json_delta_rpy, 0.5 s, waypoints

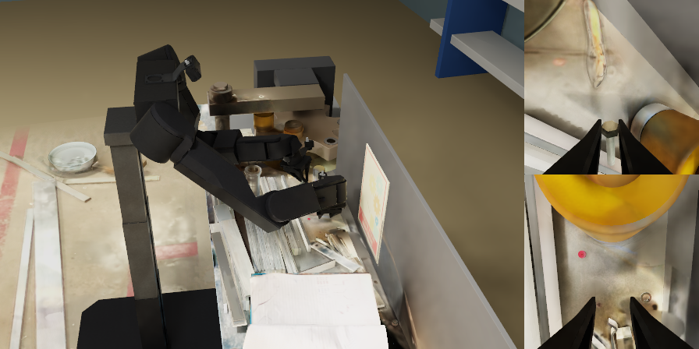R 496 -24 54, 0 33 -94, 100 1 0, 35. L 465 177 62, 37 -1 -93, 62 -74 26, 17. Camera 68 -1545 1286, 12 82 -56, 99 -14 0

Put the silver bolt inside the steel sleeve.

{"right": {"position": {"x": 41.7, "y": -8.3, "z": -1.8}, "rotation": {"roll": 0.1, "pitch": 0.1, "yaw": -10.1}, "grip": 0.34}, "left": {"position": {"x": -76.3, "y": 14.0, "z": 90.5}, "rotation": {"roll": 19.1, "pitch": -17.5, "yaw": -15.7}, "grip": 0.00}}
